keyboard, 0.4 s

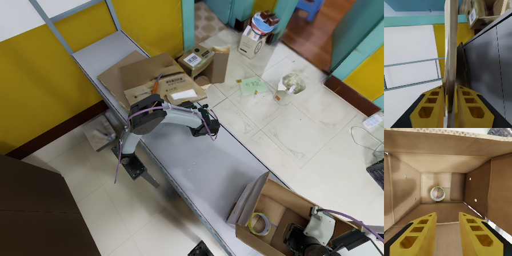R 315 629 -48, 24 94 24, 85 -9 -51, 34. L -35 770 503, -33 23 92, 2 97 -23, 16. Camera 914, 0 90 44, 100 0 0

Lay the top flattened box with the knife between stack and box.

R> a2 r38 s3 i4 l7 L> d24 s49 e8 x16
